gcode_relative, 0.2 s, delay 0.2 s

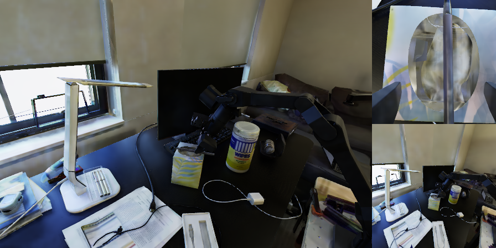R 546 19 162, 40 20 -89, 47 -88 1, 64. Camera 242 549 558, 51 -73 -45, -79 -61 8

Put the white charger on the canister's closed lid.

G91 G1 X-33.5 Y-4.0 Z6.0 A-0.9 B-0.7 C3.3 S63.9
